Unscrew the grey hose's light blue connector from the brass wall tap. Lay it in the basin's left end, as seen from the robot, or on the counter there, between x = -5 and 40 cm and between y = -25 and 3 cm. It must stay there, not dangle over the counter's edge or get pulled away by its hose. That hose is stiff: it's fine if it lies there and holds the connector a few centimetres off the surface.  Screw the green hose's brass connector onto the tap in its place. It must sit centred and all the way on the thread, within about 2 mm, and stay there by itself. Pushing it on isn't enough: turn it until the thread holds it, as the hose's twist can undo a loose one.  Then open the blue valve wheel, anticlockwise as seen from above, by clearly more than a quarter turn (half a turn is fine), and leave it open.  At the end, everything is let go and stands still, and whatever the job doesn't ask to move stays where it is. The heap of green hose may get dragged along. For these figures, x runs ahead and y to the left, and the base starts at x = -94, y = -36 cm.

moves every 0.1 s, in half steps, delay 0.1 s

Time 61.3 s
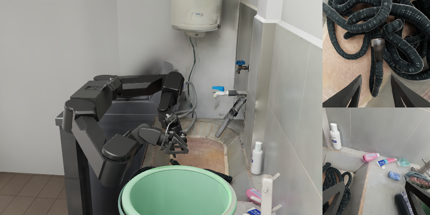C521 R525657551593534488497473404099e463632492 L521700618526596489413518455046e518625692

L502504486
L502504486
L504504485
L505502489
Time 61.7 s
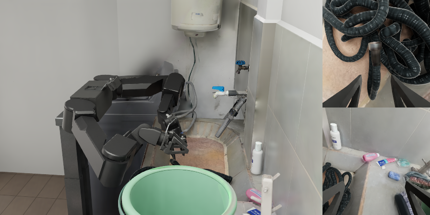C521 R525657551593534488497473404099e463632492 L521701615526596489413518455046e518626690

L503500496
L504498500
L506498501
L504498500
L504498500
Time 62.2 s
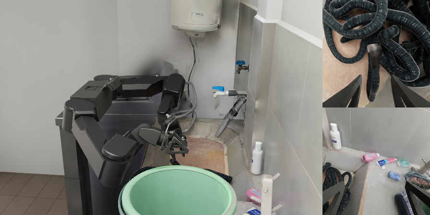C521 R525657551593534488497473404099e463632492 L521702614526596488413518454046e519626689

hold
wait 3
L504510500500498500495
L506520499500496500495
L508542499502492502494
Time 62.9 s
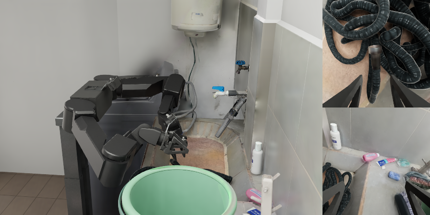C521 R525657551593534488497473404099e463632492 L522703614526596488414518452041e519628688

L510550497502492500500
L506540499
L504532502
L510526499
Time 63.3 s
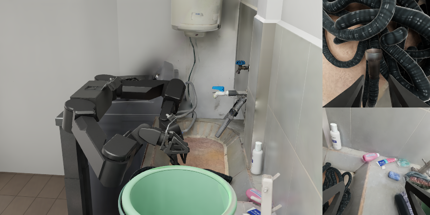C521 R525657551593534488497473404099e463632492 L524710613527596489416518449038e519634686

L506526501
L504524503
L504518502
L504518502
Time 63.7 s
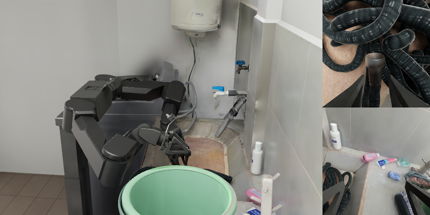C521 R525657551593534488497473404099e463632492 L525715613527596489416518449038e519636685

L502518500
L502512500
L502512502502500502495
L502514502502500500495
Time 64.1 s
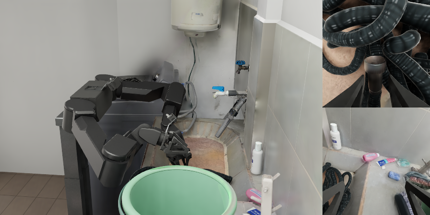C521 R525657551593534488497473404099e463632492 L526717612526596489416518449036e520637685

L502512502
L498508502502500500466
L498508500502502500466
L499508506504500502479
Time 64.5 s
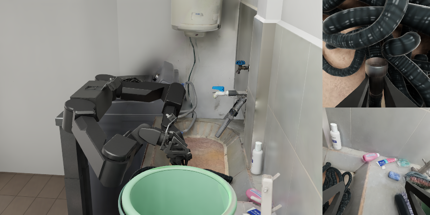C521 R525657551593534488497473404099e463632492 L526718612527596489416518449021e520638684

L499508506504500502480
L498506504502500500480
L498506504
L499506506
L499506506
L499506506
L499506506
L499506506
L499506506
L499506506
L499496508
L499486510
L500460514498498498490
L500436516496498497490
L501414526493498495490
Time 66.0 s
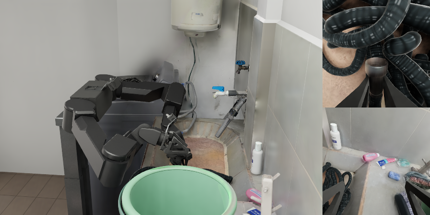C521 R525657551593534488497473404099e463632492 L526714613528595489417518448021e519636687

L501406526489496493490
L495408543487496494490
L489414558487496494490
L487414576485494492490
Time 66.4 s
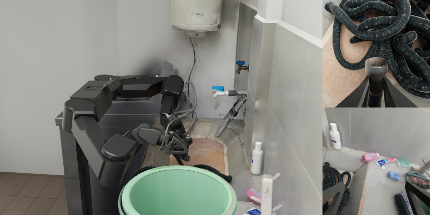C521 R525657551593534488497473404099e462632491 L528699621533593484420518443021e515628699

L484414579483494490490
L482418585483492490490e436450615
L482418583483492490490e425450612
L484416583484494488490
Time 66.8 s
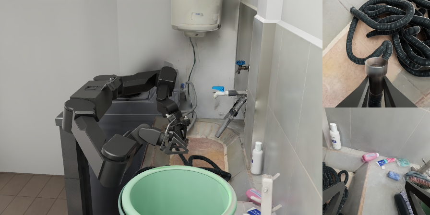C521 R525657551593534488497473404099e462632491 L527684639541587475426516435021e502621723

L480420585483492490490
L482418585482492488490
L488414584482492486490
L491420586480490486490
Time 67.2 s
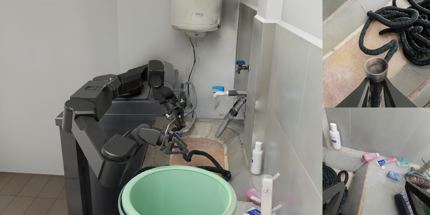C521 R525657551593534488497473404099e462632491 L525671655547582467430512429021e481618742

L495426591480488484490
L494438585482486484490
L499444577482486484490
L498452563484492488490
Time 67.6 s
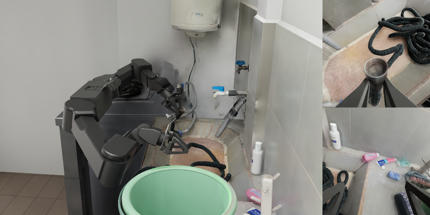C521 R525657551593534488497473404099e462632491 L523663670554574460435507424021e458619755

L504452568486488488490
L511448575484486486490
L511446573484486486490
L511452569486486488490
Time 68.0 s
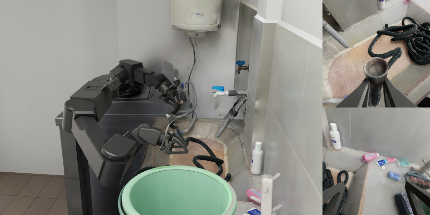C521 R525657551593534488497473404099e462632491 L523658681560568458439503420021e444621759

L508456551488490487490
L508460545493490489490
L507462539493492491490
L506466533493494491490
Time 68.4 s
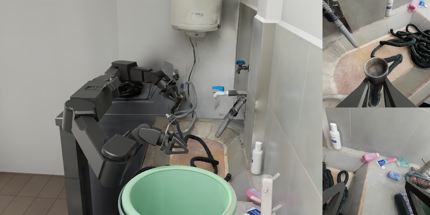C521 R525657551593534488497473404099e462632491 L523654688563564456442501419021e434623761

L506468530495492491490
L505470526495492493490
L505470524495494491490
L505470526495494491490
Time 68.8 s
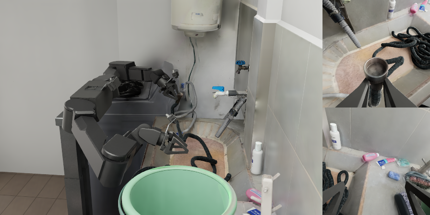C521 R525657551593534488497473404099e462632491 L523653691565561455443500418021e430624761

L505470528497494492490
L505470526497494492490
L504472520497494492490
L504476514497496494490
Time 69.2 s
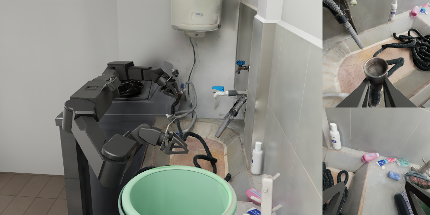C521 R525657551593534488497473404099e462632491 L524652695567560456445500416021e428624761

L500476504497498494490
L502476504497498494490
L500476504499500494490
L502478504499500492490
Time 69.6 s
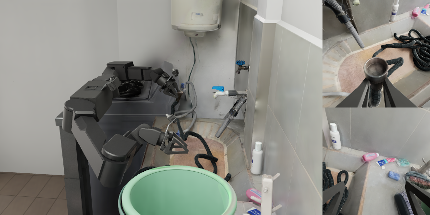C521 R525657551593534488497473404099e462632491 L523651695567560456445499416021e428624761

L503484506499498494490
L501492506
L500492502
L500494502
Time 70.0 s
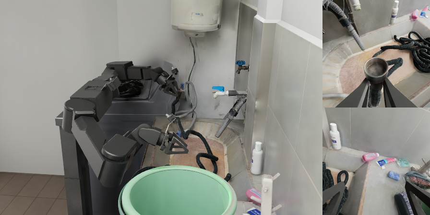C521 R525657551593534488497473404099e462632491 L524649695568558456445500416021e427624761

hold
hold
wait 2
R499498512502496502500
R499498524504492501500
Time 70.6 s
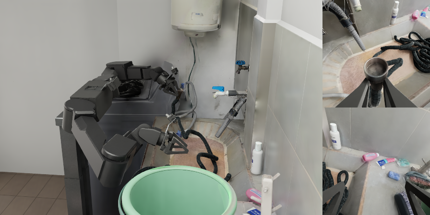C521 R525657551593535488498474404099e462634491 L524649695568558456446500416021e427625761

R496496553510480499500
R492502580516470500500e504552503
R488498564512476501500e505546505
R486498566514476500494
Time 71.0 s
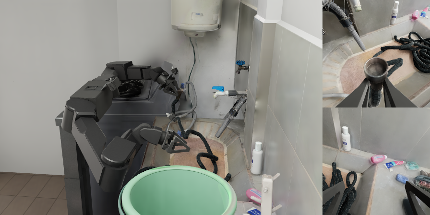C521 R526658559593536501509479403099e462638492 L524649695568558456446500416021e427625761

R487492578516470498494
R483496575514472500500
R483494575514472500500
R484492585516468498500
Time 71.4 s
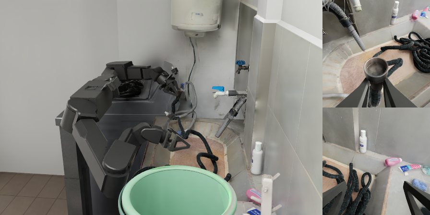C521 R525658570592535518524487404093e463644493 L524649695568558456446500416021e427625761

R485492572514474498500
R483496573514474500493
R484492581516468498493e512542519
R484496568514474500500e512540519
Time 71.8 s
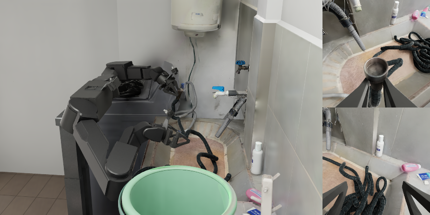C521 R523658584587531539542494410085e465649495 L524649695568558456446500416020e427625761

R493498561514480502500
R495494573516474500500
R499498561512478501500
R508506549510482503494
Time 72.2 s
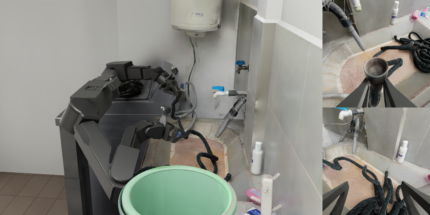C521 R519657597578527556558502419085e467655498 L524649695568558456446500416020e427625761

R509502559514478500494
R511504553512484501500
R513506553510484503500
R508504564514476502500
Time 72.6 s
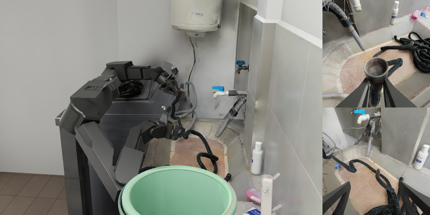C521 R518657608568521570570507429079e470660502 L524649695568558456446500416020e427625761

R512504551512484502500
R516508550511486505493
R510504565512476502493
R513504555510482503500
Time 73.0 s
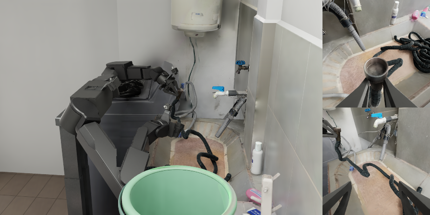C521 R517657621554514583582513445072e474663507 L524649695568558456446500416020e427625761

R516508550510486503500
R510508563512478502500
R511510557511482505500
R515512557511484505493
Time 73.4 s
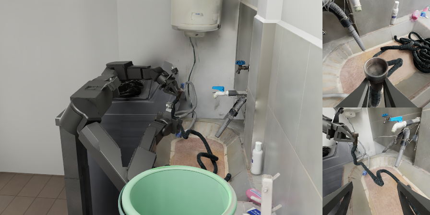C521 R516656631541507591589516458072e480666514 L524649695568558456446500416020e427625761

R510514565511478505493
R511516559509482507500
R513514559509484505500
R510512565510478503500
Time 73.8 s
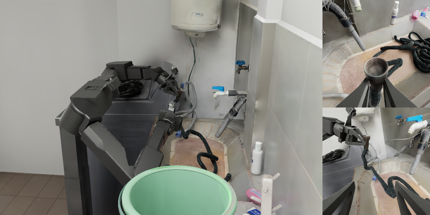C521 R515656642527499596595518474065e485669522 L524649695568558456446500416020e427625761

R512512561507482505500
R522512562504490503493
R520508566504492501493
R515508573502492502500
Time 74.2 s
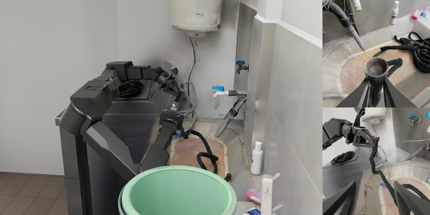C521 R515658654515494599597522487058e490671532 L524649695568558456446500416020e427625761

R515506575
R523506576
R520504580500500500500
R515502555
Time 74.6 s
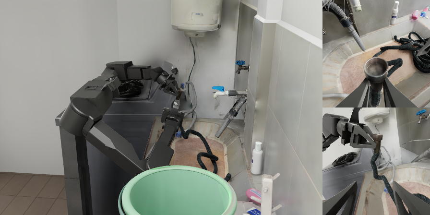C521 R516659669511492599597523491058e495673545 L524649695568558456446500416020e427625761

R516504546498500498494
R520504544498502496494
R515502553
R510500547
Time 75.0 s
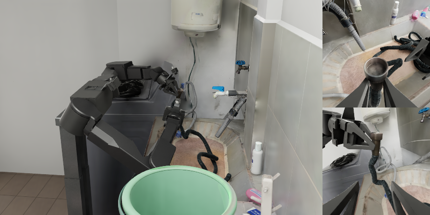C521 R517660675511492599597523491052e497673552 L524649695568558456446500416020e427625761

R513500537
R513500527
R511498525
R511498523
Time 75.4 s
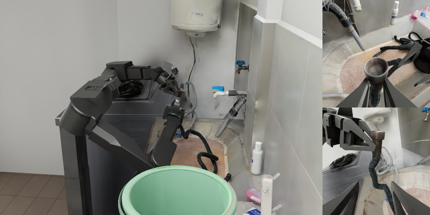C521 R518661680511492599597523491052e498673557 L524649695568558456446500416020e427625761

R509498525
R509498525
R509498525
R508498519
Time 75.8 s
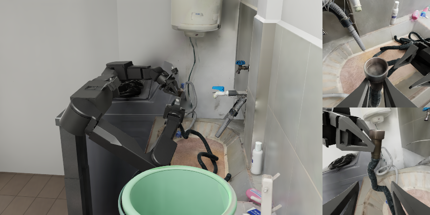C521 R519661683512492599597523491052e498673559 L524649695568558456446500416020e427625761

R508496513
R507496509
R507496509
R505496509
R507496509
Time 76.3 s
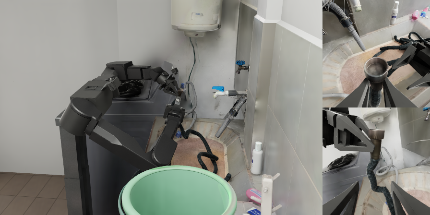C521 R519661684512492599597523490052e499673560 L524649695568558456446500416020e427625761

R503496508
R502498504
hold
hold
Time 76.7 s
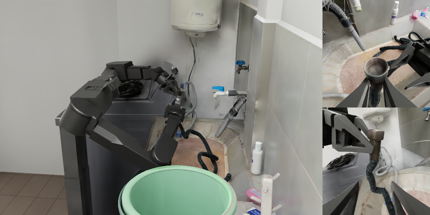C521 R519661684512493599597522490052e499672562 L524649695568558456446500416020e427625761

hold
R499496510499500508500
R498494520500498514500
R495488537503496524495
R497486545504496532495
R501488528505498522500
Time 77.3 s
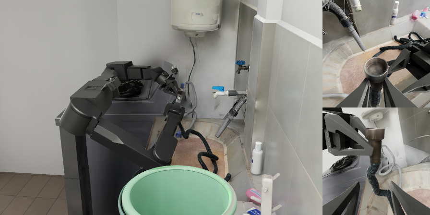C521 R518659692510494599593536493047e500672567 L524649695568558456446500416020e427625761

R505492522504500514500e503492522
R509502521500502514500e504488520
R503502524499500510500
R497492525501498506500
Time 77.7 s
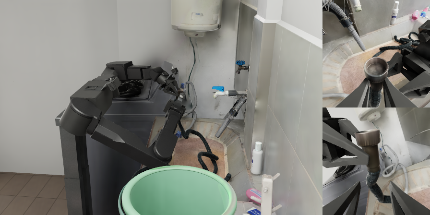C521 R519659696511495599590543493047e500671572 L524649695568558456446500416020e427625761

R504496518
R506498515
R504498514
R503498510e509478507
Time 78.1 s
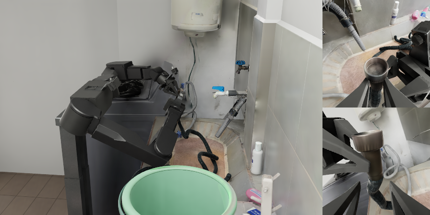C521 R519659699511495599590543492047e501669576 L524649695568558456446500416020e427625761

R501496510500500502496e511474507
R503498512
R501500510
R499502504500498504460
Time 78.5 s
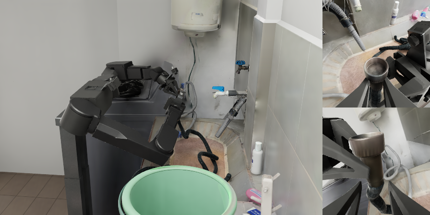C521 R519659702511495599590543492043e502667577 L524649695568558456446500416020e427625761

R500500500500500502460
R502500498500500502473
R502500498500500502480
R502500498500500502480
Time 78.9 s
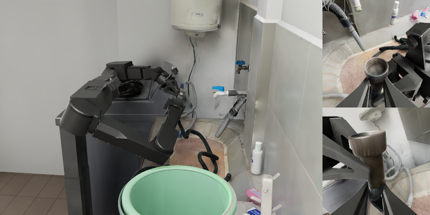C521 R519659702510495599590543493021e502667578 L524649695568558456446500416020e427625761

R502500498500500502480
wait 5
L500498498498500500514
L500498500500500500510
L500500500500500500508
